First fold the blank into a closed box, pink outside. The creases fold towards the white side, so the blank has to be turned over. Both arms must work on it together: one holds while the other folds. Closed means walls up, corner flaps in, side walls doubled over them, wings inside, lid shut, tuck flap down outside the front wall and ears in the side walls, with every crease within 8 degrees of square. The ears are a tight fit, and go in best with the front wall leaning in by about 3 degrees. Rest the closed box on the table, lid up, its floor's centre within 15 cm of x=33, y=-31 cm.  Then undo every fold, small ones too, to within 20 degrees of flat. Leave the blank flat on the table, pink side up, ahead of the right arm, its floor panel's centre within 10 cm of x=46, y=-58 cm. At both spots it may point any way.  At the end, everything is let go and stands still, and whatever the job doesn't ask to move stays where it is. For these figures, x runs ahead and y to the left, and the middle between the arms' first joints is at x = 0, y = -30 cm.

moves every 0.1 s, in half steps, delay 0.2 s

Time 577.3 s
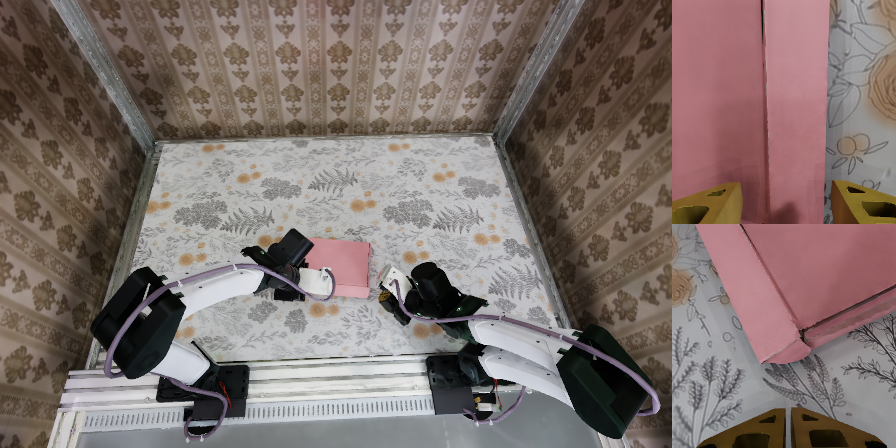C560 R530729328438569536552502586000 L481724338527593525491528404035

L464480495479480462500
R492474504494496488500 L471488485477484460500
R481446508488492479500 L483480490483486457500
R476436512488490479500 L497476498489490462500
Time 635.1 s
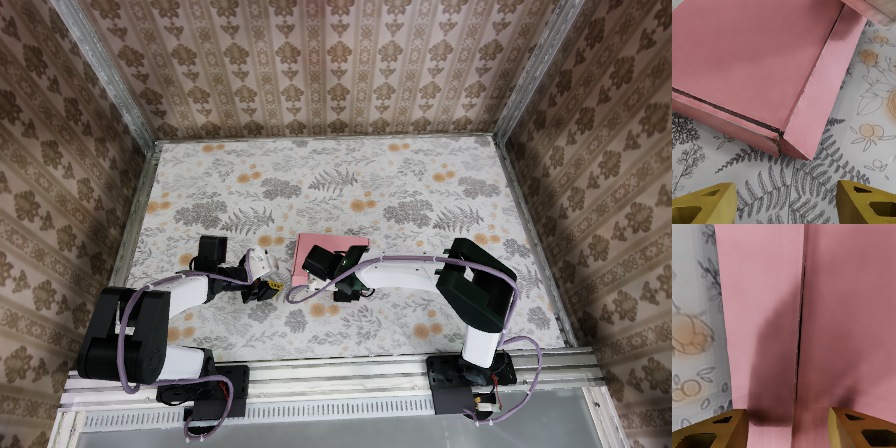C560 R511730340506592538504462592033 L466725341578558526532499405040

R501506498501504506500
R500506497501504506500
R501506498499504504495
R500506497499504504495
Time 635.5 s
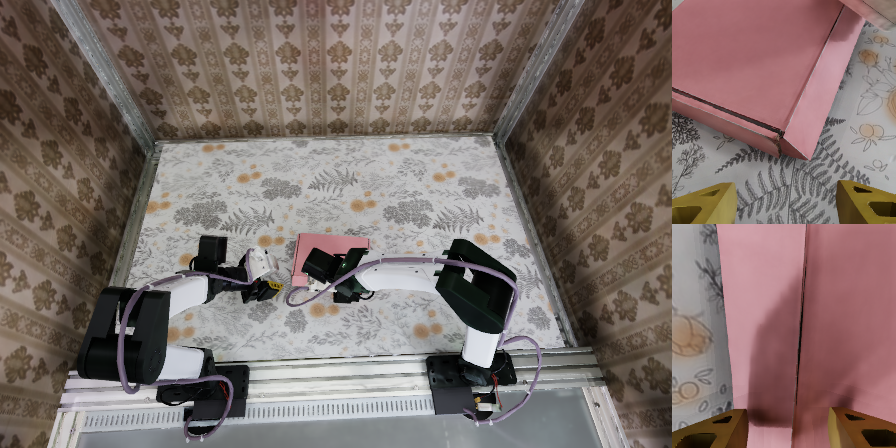C560 R511730340506592539504461592033 L466725341578558526532499405040

R501506496499504504500
R500506493496504505500
R500506493496504505500
R502506494495504504500
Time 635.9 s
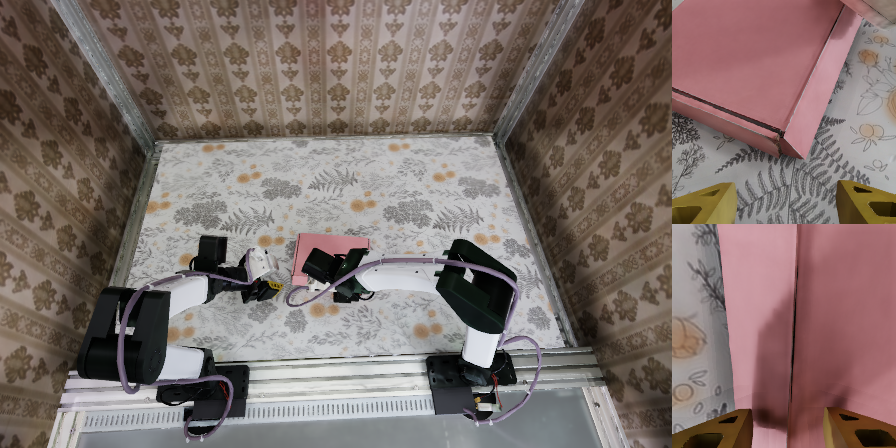C560 R511729341506591540505460591029 L466725341578558526532499405040

R500506493
R500506493
R500506493
R502506494
R502506494
R502506494
R502506494
R502506494
R502506494500502503500
R501508496506502502500
R501508496509502502500
R504508498512502501500
R503508500512502501500
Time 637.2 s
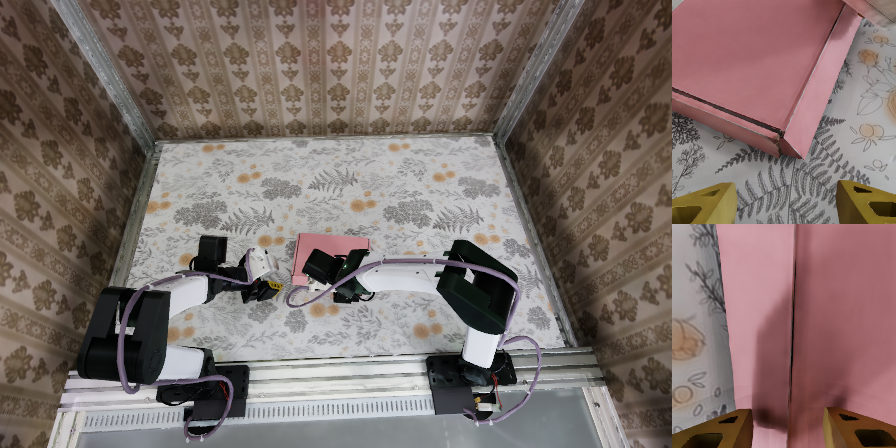C560 R511730341505591542506458591029 L466725341578558526532499405040

R503508500512504501500
R503508500512504501500
R503508500512504501500
R503508500507504500500
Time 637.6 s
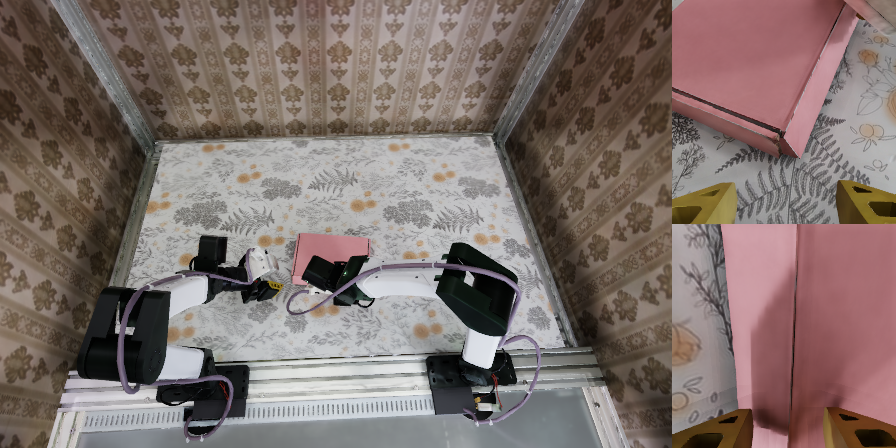C560 R511730341505588548505452588029 L466725341578558526532499405040

R504506498
R504506498
R504506498
R504506498
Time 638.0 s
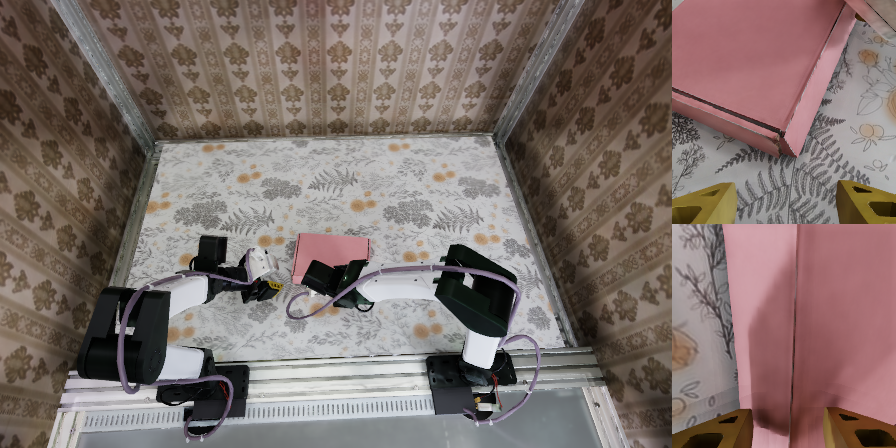C560 R511730341506586551505449586029 L466725341578558526532499405040

R504506498502502501495
R504506498500502500495
R504506498
R504508498
R504508495
R504508495
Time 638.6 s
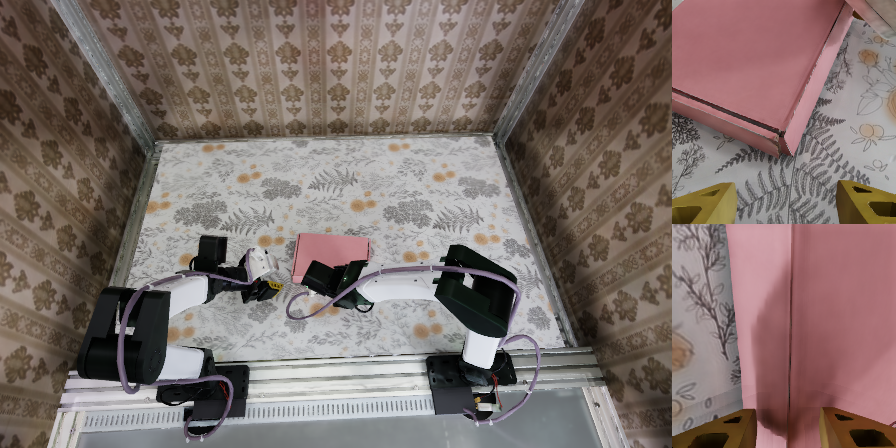C560 R511730341506585552506447585025 L466725341578558526532499405040

R504508495
R504508495
R504508495
R504508495
R504508495
R504508495
R504508495
R504508495
R504508495
R504508495500502500500
R504508495502502501500
R502508497504502501500
R504508498
R504508498504502501500
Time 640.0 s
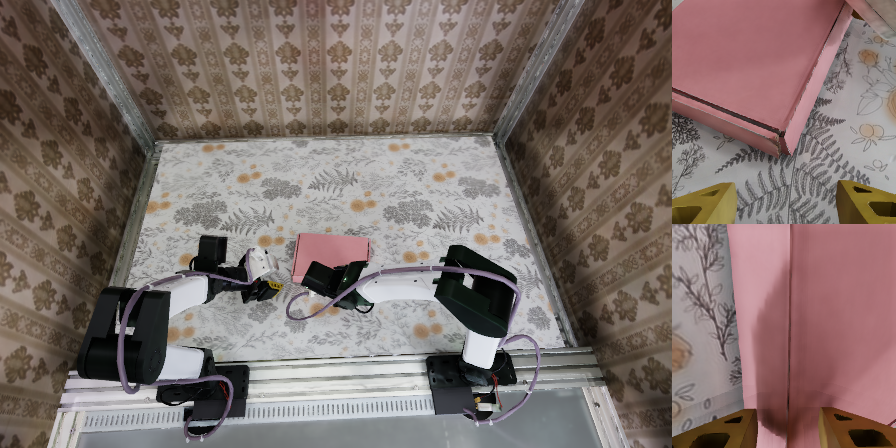C560 R511730341506584554506446584025 L466725341578558526532499405040

R504508498506502499500
R504508498
R504508498
R504508498
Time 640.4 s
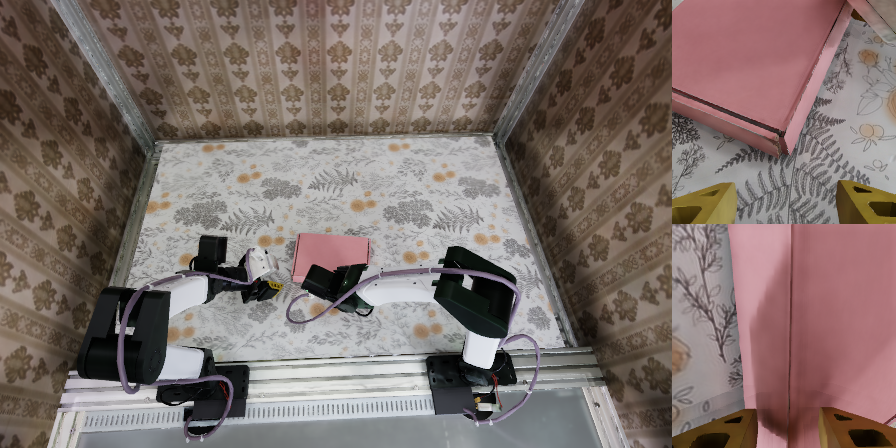C560 R511730341506582556506443582025 L466725341578558526532499405040

R504508498
R504508498
R504508498
R504508498
R504508498
R504508498
R504508498
R504508498
R504508498
R504508498
R504508498
R504508498
R504508498
R504508498
R504508498
R504508498501502498500
R504508498504502498500
R506508499506502499500
R506508499508502499500
R506508499507502498500
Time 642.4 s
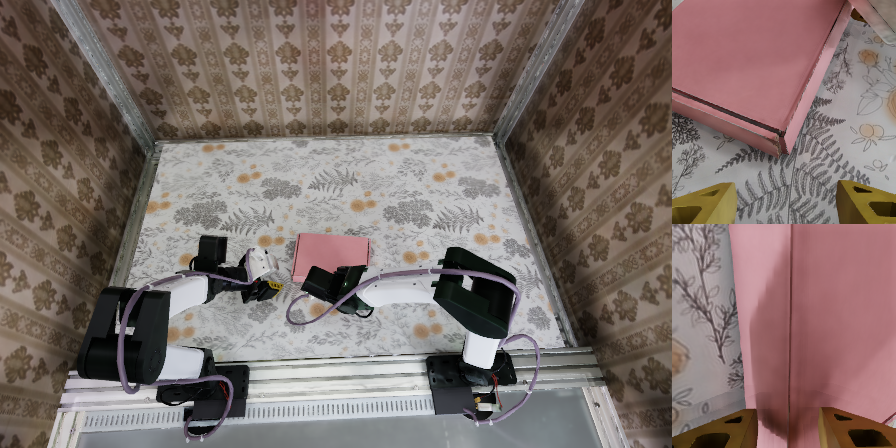C560 R511730341506582558506442581024 L466725341578558526532499405040

R506508499
R506508499
R506508499
R506508499
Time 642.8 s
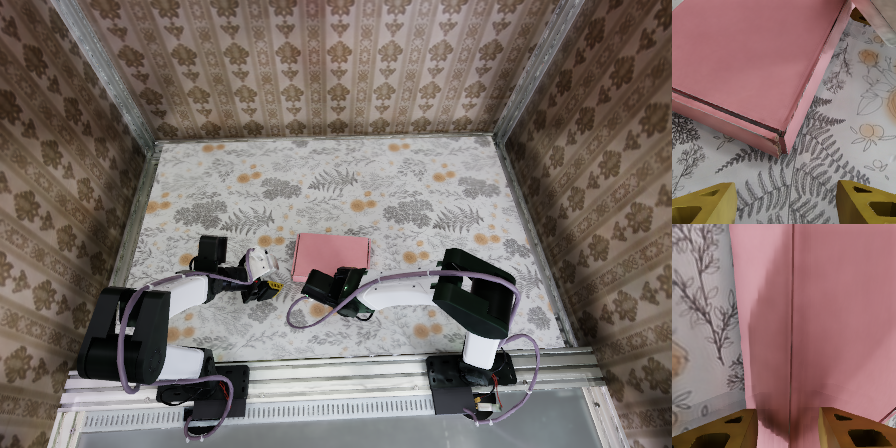C560 R511730341505580560506440580024 L466725341578558526532499405040

R506508499500500497495
R506508499498500499495
R504508498498500499495
R504508495
R504508495
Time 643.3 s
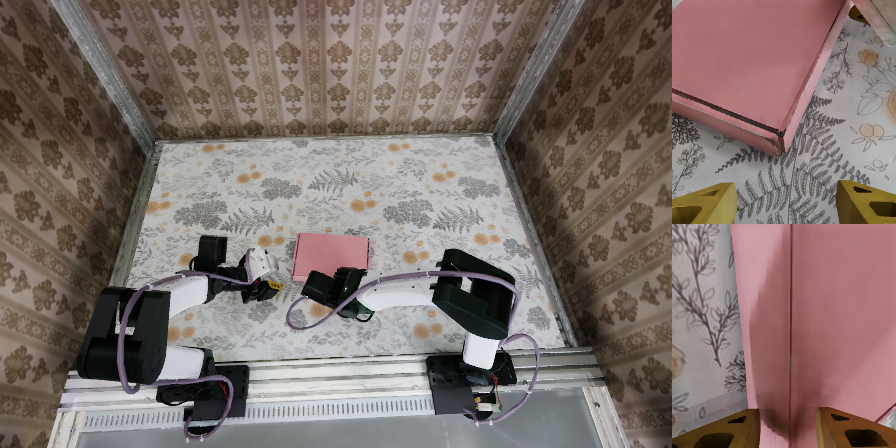C560 R511730341506579561506438579022 L466725341578558526532499405040

R504508495
R502508494
R502508494
R504508495
R504508495
R504508495
R502508494
R502508494
R504508495
R501504496
R500500497
R500494497
R498490499
R497478498
R496464499
R496450499496500499504
R496440499
R496440502493512512505
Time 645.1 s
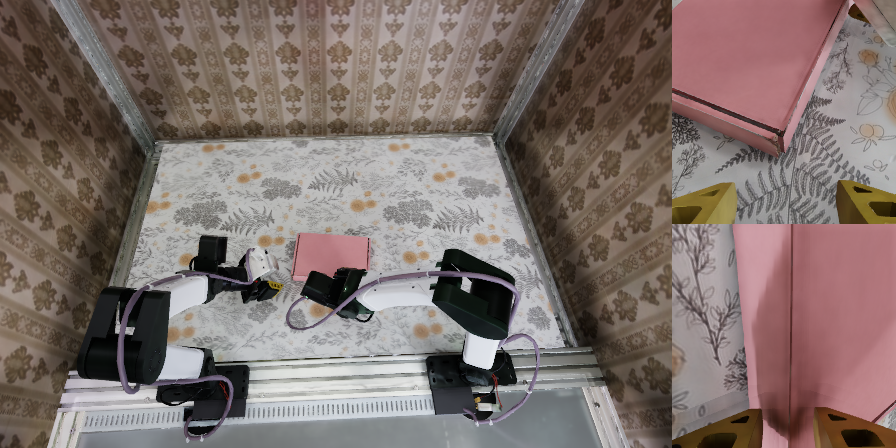C560 R511730341506579561505439579021 L466725341578558526532499405040

R498444503491524526500
R500448503489534534500
R501448506488538539500
R496450505486540542505
